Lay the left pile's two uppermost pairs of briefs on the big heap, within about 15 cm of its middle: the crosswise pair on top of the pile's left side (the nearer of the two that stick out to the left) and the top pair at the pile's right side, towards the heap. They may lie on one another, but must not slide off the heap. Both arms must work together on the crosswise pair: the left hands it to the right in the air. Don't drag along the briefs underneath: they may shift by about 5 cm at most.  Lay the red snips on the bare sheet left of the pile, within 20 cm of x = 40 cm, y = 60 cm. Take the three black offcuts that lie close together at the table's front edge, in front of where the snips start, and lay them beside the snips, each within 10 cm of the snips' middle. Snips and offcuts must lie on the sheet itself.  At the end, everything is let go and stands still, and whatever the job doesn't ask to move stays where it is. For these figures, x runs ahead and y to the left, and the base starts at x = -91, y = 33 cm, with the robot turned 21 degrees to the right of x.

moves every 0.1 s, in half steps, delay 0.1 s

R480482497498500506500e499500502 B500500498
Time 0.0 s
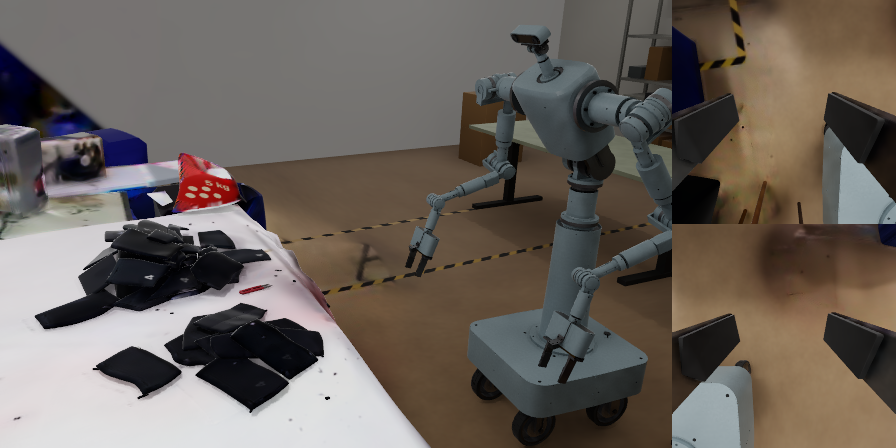C520 R582772833469594488466501594088e684669875 L670775646469594487469503595088e770663679 E500540

R432430487493502519500e495500507 L506502502
R378364481488504536500e491498514 L506502500
R344300473484502552500e487498519
R342248473482502559500e486498523
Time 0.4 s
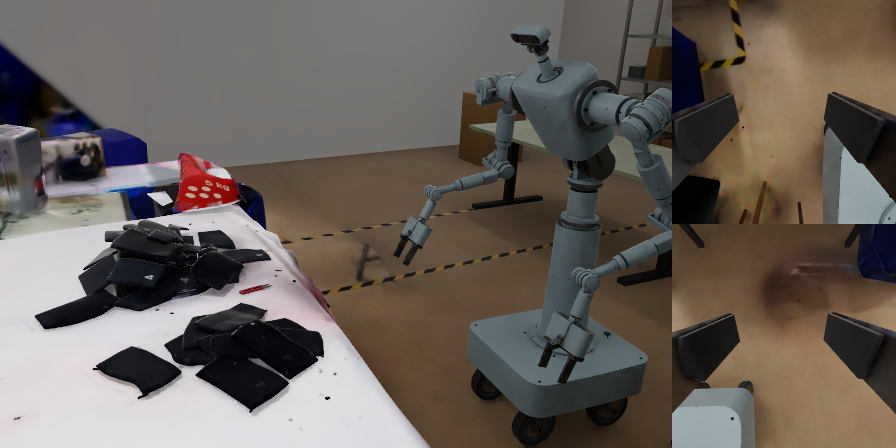C520 R558745828446582481469501595088e682669877 L670775646469594487469503595088e770663678 E500540

R366218472480500563500e483496524
R399214473481498561500e486496523
R441240475484496554500e485496520
R473292480487496542500e488496515
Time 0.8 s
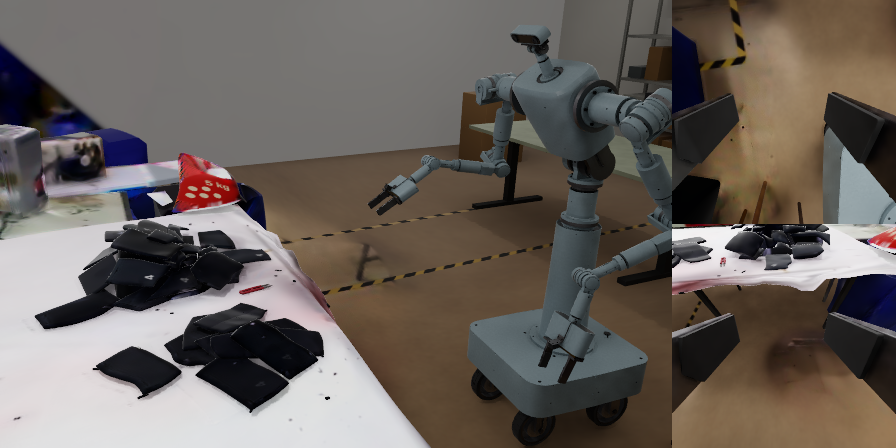C520 R536691823418550472468501595088e680669881 L670775646469594487469503595088e770663678 E500540

R492378487494498523500e493498508
R500456494499498508500e495500502
R501492496
hold
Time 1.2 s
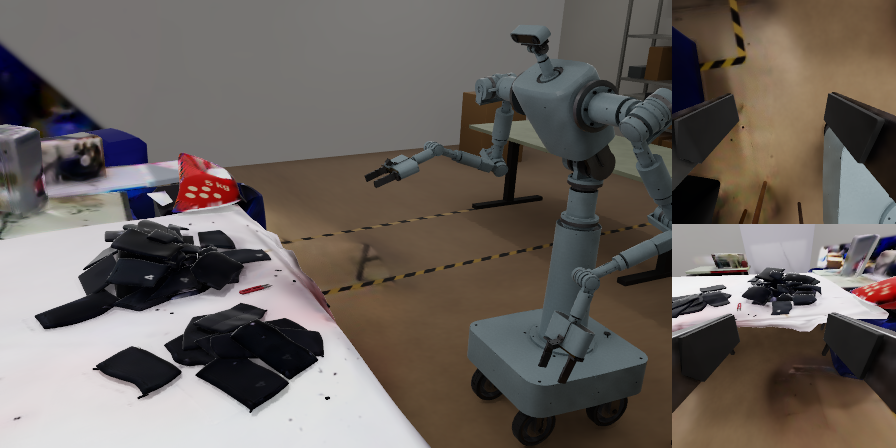C520 R533668821412535469467501594088e678668883 L670775646469594487469503595088e770663678 E500540

hold
hold
L484496503e491506497
L441484511503498503500e467518486
L387464520509498505500e437532474
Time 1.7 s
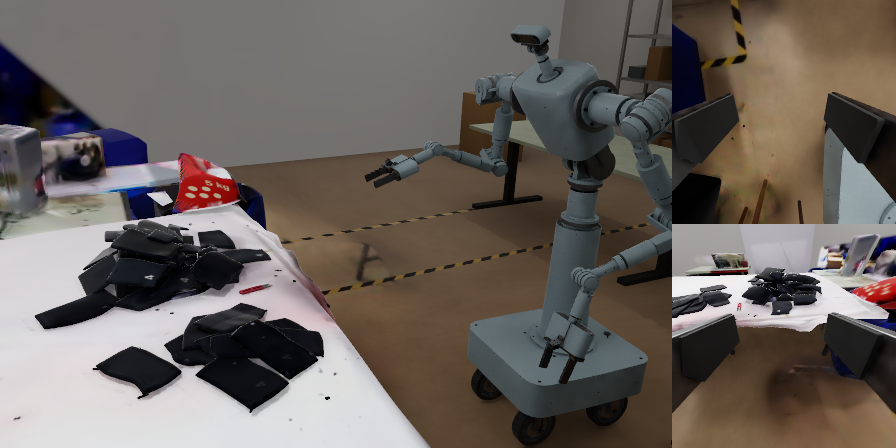C520 R533668821412535469467501594088e678668883 L668774646470595487468503595088e767664677 E500540

L343440532512500508500e404540460
L311414538511502510500e380540450
L298388544512506508500e355536441
L299362547510508508500e339524433
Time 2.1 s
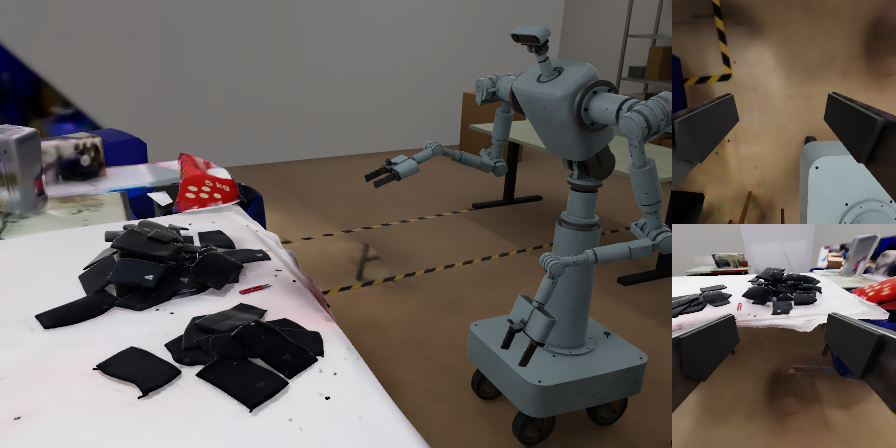C520 R533668821412535468467500594088e678668883 L630757656465594497469491594088e742671667 E500540

L315342546504510506500e331506431
L338332539499514504500e329490432
L366330532495514502500e336472436
L395338523491512501500e351460442
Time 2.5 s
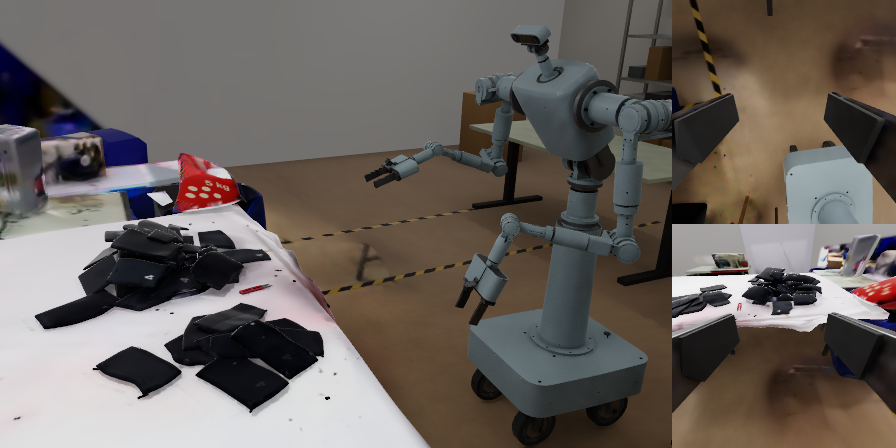C520 R533668821412535468467500594088e678668883 L599727664465594502475489596088e712672655 E500540

L421356513487510500500e370452448
L446378504487508500500e396452459
L464406500489506500500e426460470
L479446499493504502500e457474483
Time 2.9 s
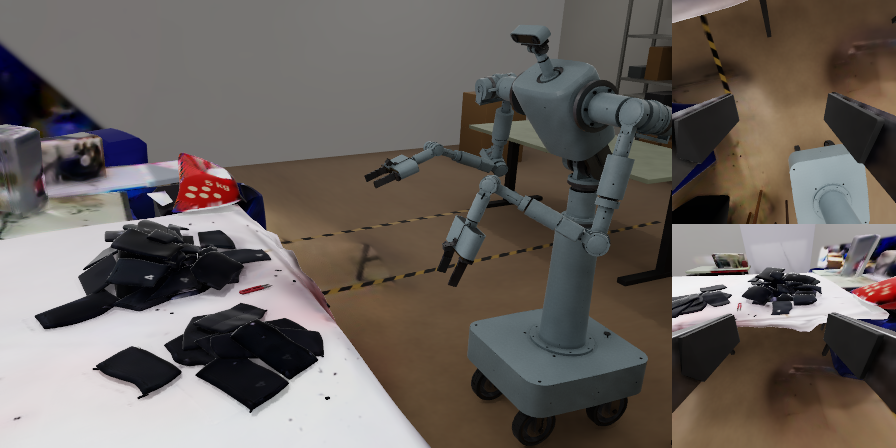C520 R533668821412535469467500594088e678668883 L585699667466594496482497598088e687663645 E500540

L489480500e486490493
L498496499
hold
hold
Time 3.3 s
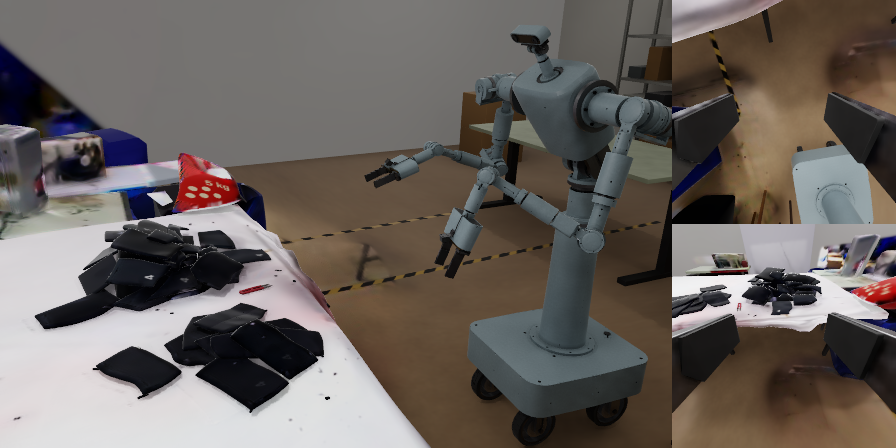C520 R533668821412535469467500594088e678668882 L583694667465594495484499599088e682660643 E500540

hold
B505499498
B510499497
B515498497
B518498496
B519497496
B519497496
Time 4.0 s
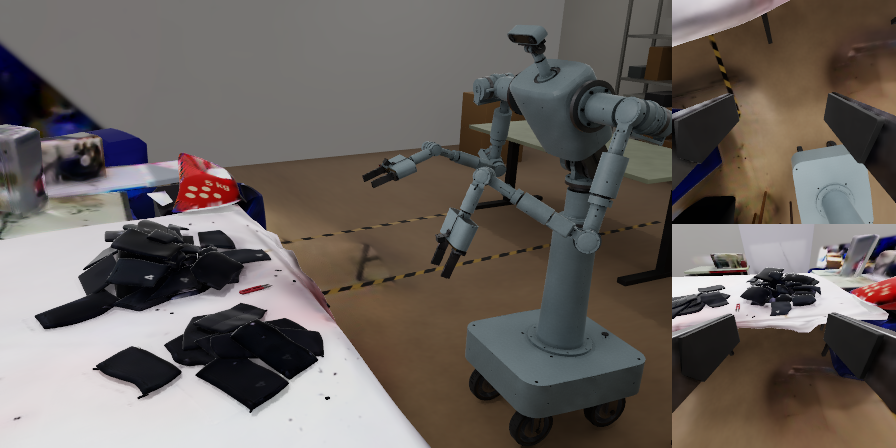C520 R530668822412535469467500594088e676668882 L579694667465594495484499599088e679660642 E500540

B519497495
B519497495
B519497495
B519497495
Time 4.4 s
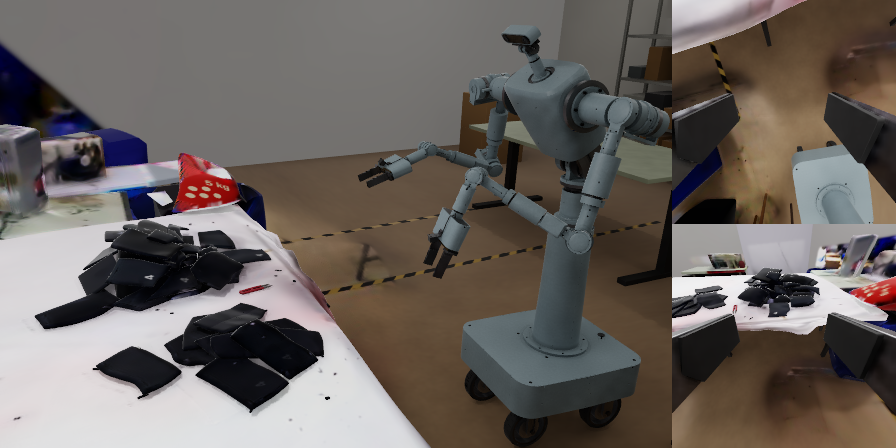C520 R526668822411535470468500595088e672668881 L573694667465594495485499599088e673660642 E500540

B519497496
B519497496
B519497495
B519497495
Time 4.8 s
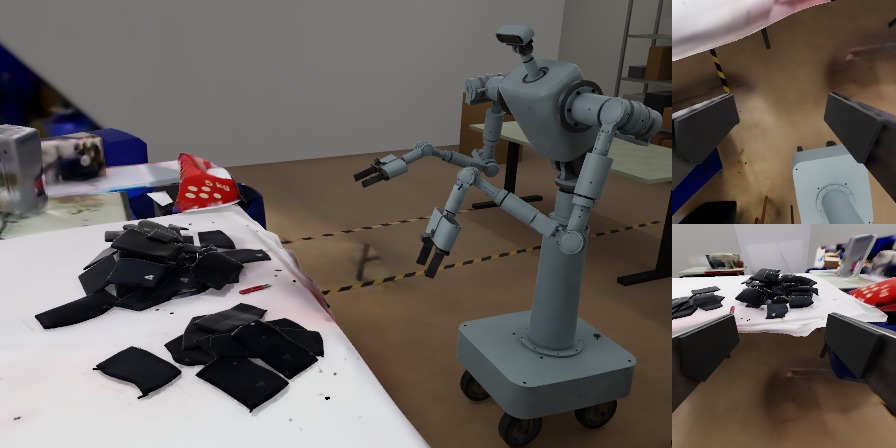C520 R521668823411535471469500595088e667668881 L567694667465594496486499599088e666660641 E500540

B519497495
B519497495
B519497496
B519497496
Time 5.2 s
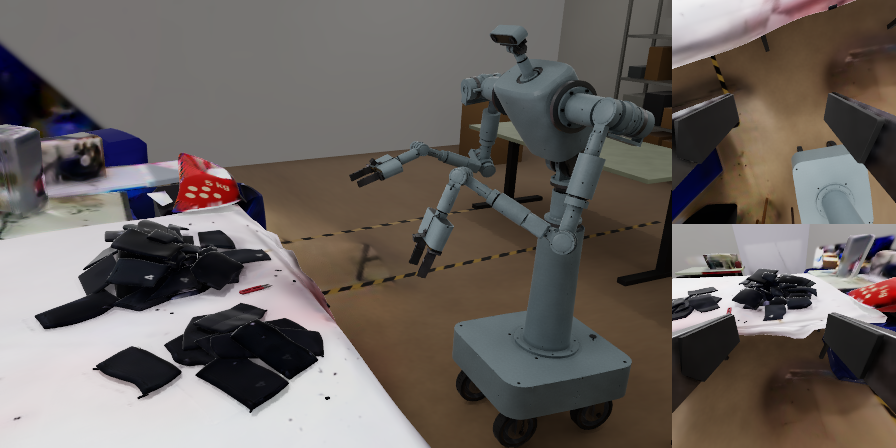C520 R517668824411535472470500595088e664668880 L562694668465594496487499599088e660660641 E500540

B519497495
B519497495
B519497495
B519497496
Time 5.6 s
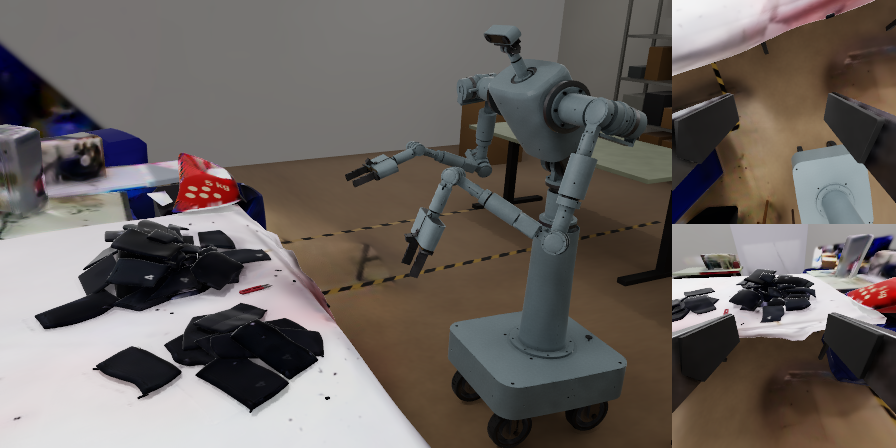C520 R512668825411535472471500596088e660668880 L556694668465594496488499599088e654660640 E500540

B519497496
B519498496
B519498495
B519497495
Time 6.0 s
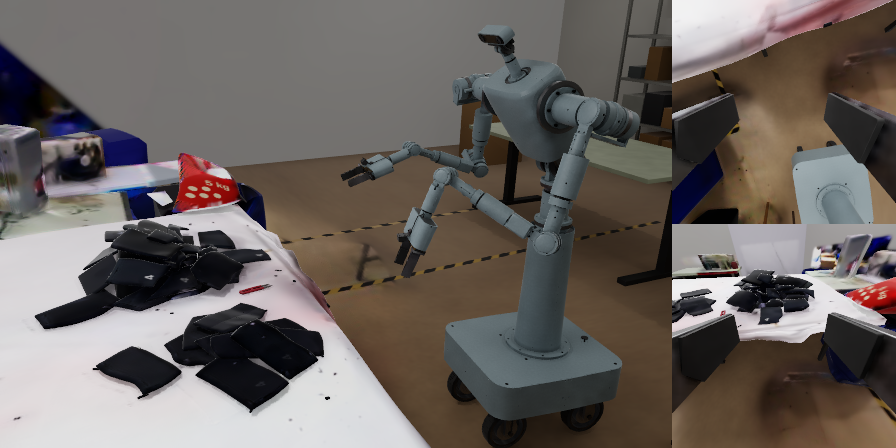C520 R508668825410535473471500596088e656668879 L550694668465594497488499599088e648660640 E500540

B519497495
B519497495
B519497495
B519497496
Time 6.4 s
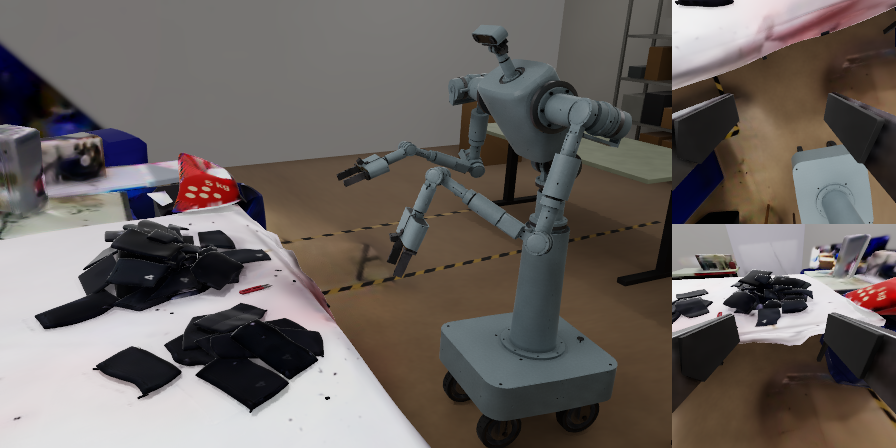C520 R503668826410535474472500596088e652668878 L544694669465594497489499599088e642660639 E500540

B519497496
B519497496
B519497495
B519497495
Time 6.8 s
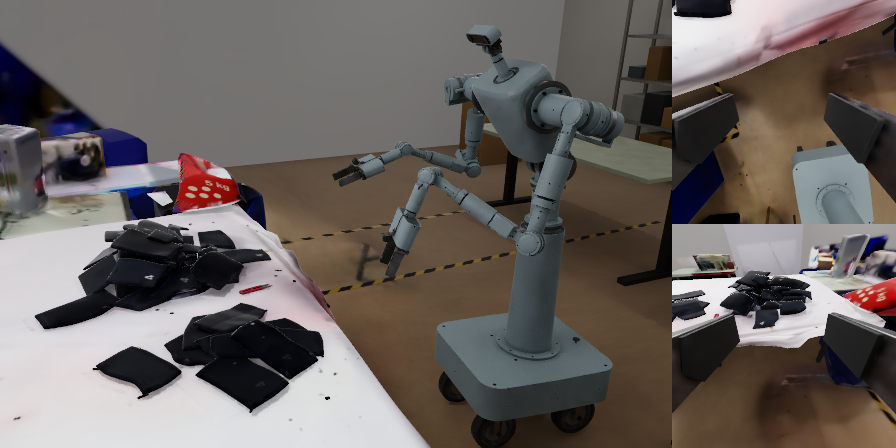C520 R499668827410535475473500596088e648668878 L538694669465594497490499600088e636660639 E500540

B519497495
B519497495
B519497495
B519497496
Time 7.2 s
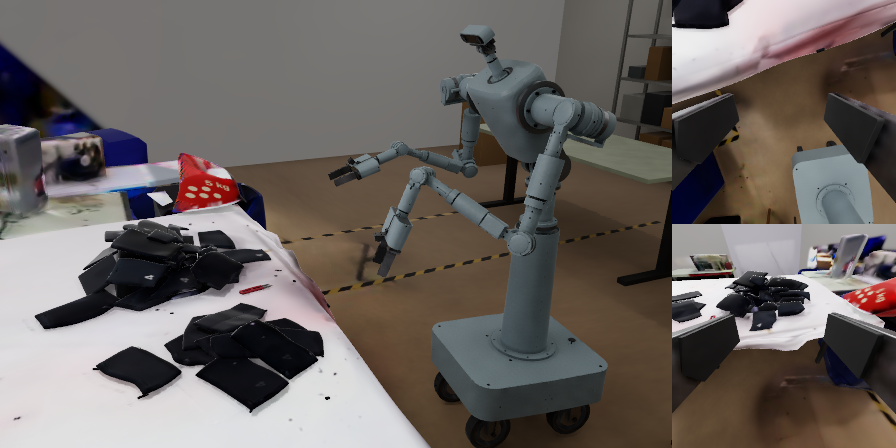C520 R494668828410535476474500597088e644668878 L532694670465594498491499600088e630660638 E500540

B519497496
B519497496
B519498495
B519498495
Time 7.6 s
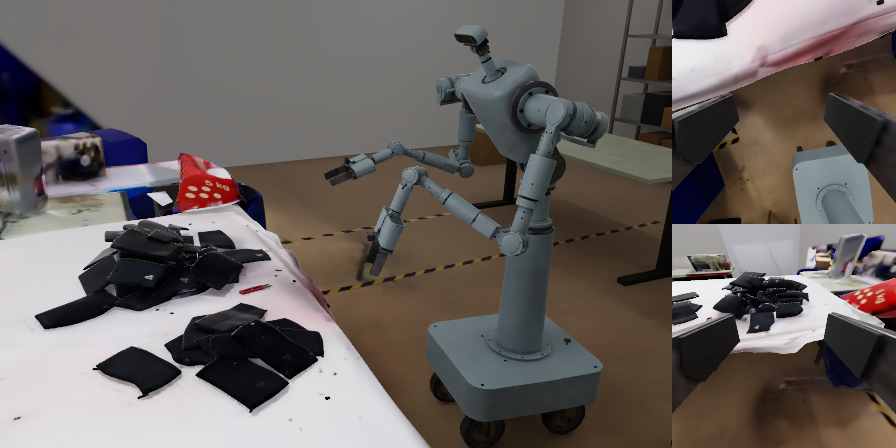C520 R490668829409535476475500597088e640668877 L527694670465594498492499600088e624660638 E500540

B519498495
B519497495
B519497495
B519497496
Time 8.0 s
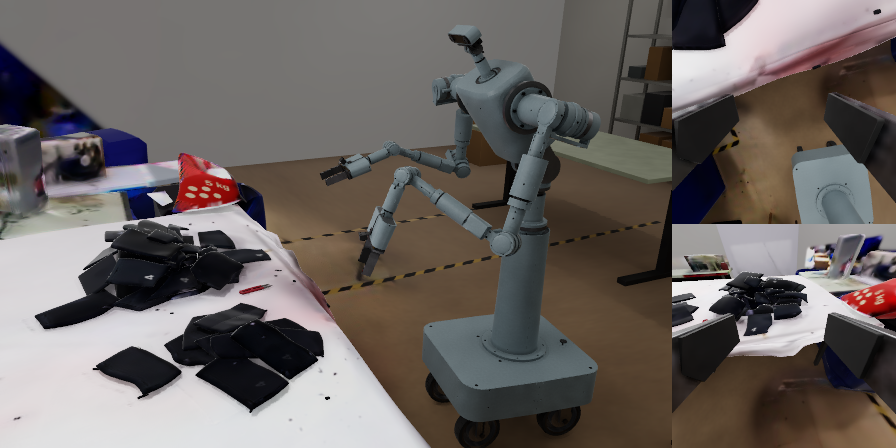C520 R485668830409535477476500597088e635668877 L520694671465594498493499600088e617660638 E500540

B519497496
B519497496
B519497495
B519497495
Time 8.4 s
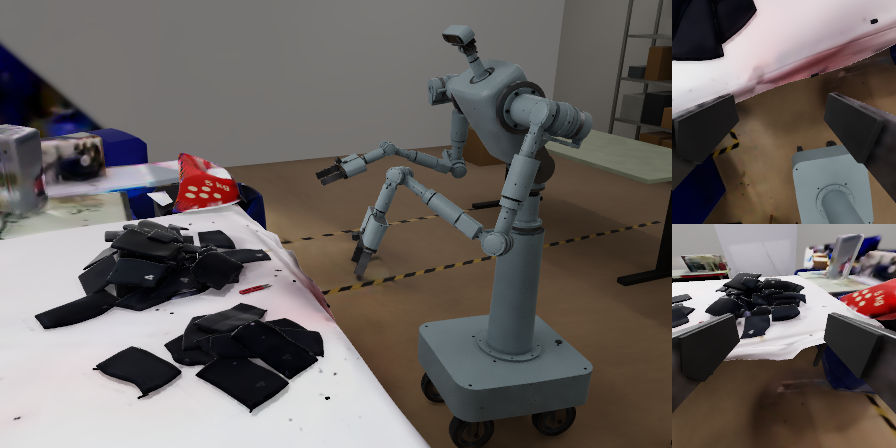C520 R481668831409535478477500597088e632668876 L515694672465594498494499600088e611660638 E500540

B519497495
B519497495
B519497496
B519497496
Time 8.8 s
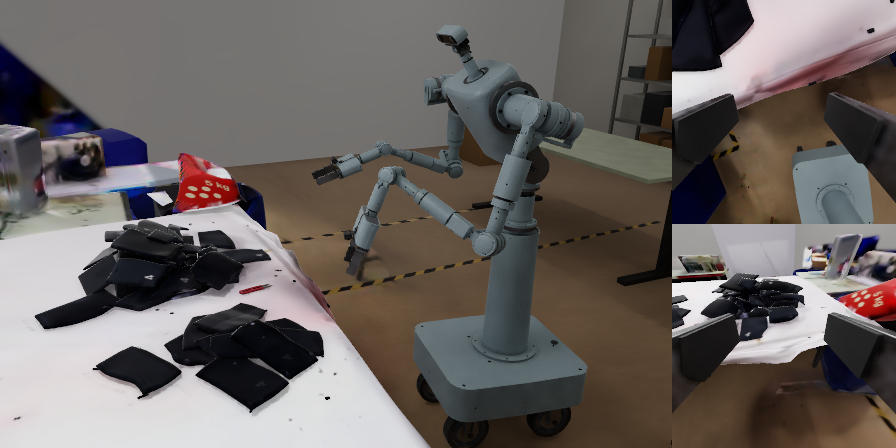C520 R477668832409535479478500597088e628668876 L509694672465594499495499600088e605660638 E500540

B519497495
B519497495
B519497495
B519497496
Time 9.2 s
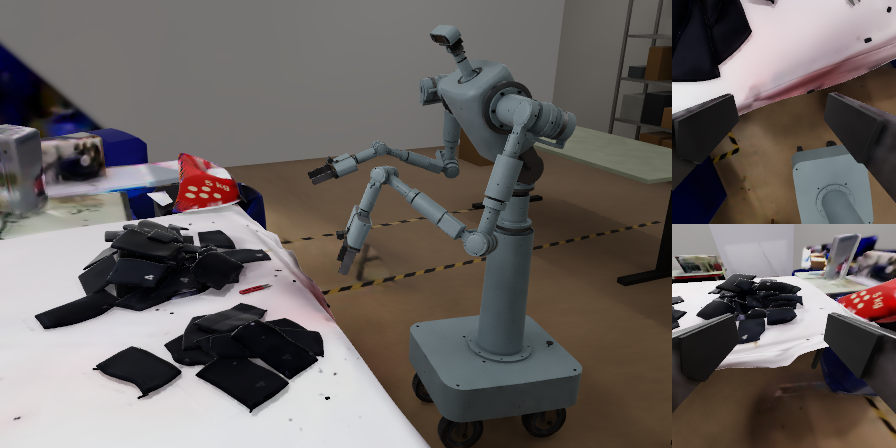C520 R472668833409535480478500598088e624668876 L503694673465594499496499600088e599660638 E500540

B519498496
B519498495
B519498495
B519497495
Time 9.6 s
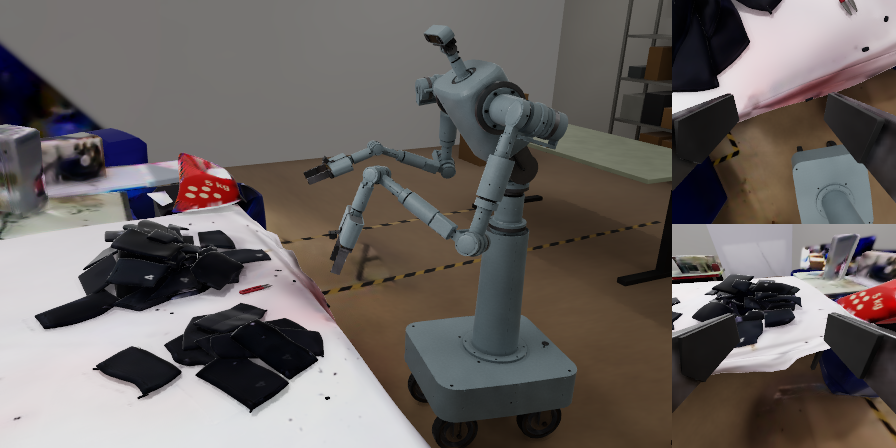C520 R467668834408535481479500598088e619668875 L497694674465594499497499600088e592660637 E500540

B519497495
B519497496
B519497496
B519497496
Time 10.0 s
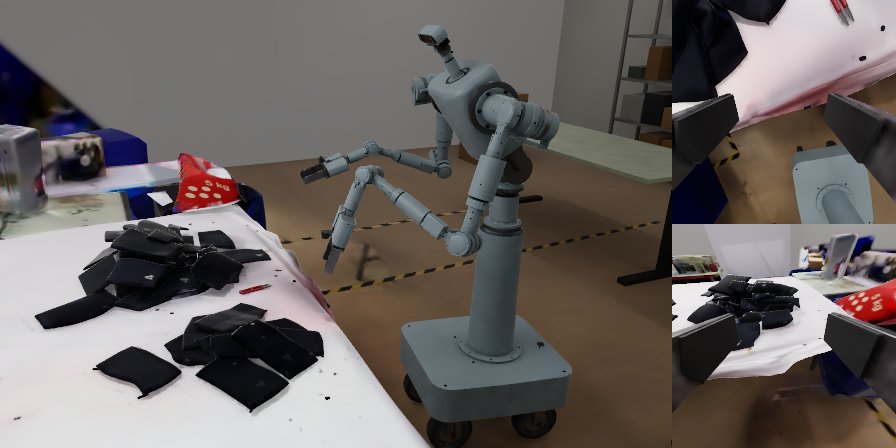C520 R463668835408535481480500598088e616668875 L492694675465594500497499600088e587660638 E500540

B519497495
B519497495
B519497495
B519497495
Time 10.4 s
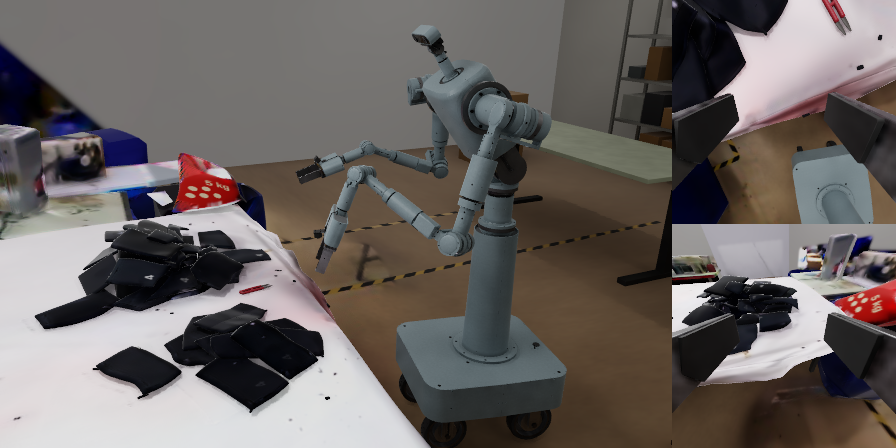C520 R459668836408535482481500598088e612668875 L486694676465594500498499600088e581660638 E500540

B519497496
B519497496
B519497496
B519497495
